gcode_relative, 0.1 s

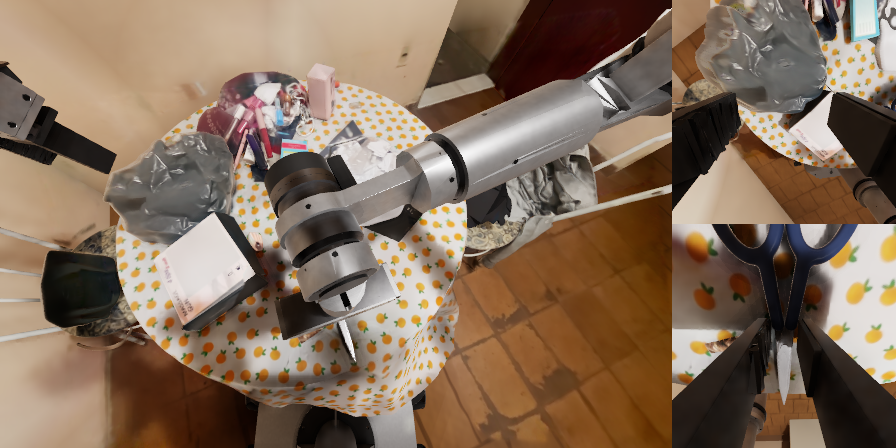R 399 -4 31, -1 -1 -100, 32 -95 0, 22. L 569 332 245, 20 -4 -98, -18 -98 1, 72. Base. Head 0 66. Camera 372 0 472, 41 0 -91, 0 -100 0

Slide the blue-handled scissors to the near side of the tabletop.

T1 G91 G1 X0.0 Y0.0 Z-1.4 A0.0 B0.0 C0.0 S15.7
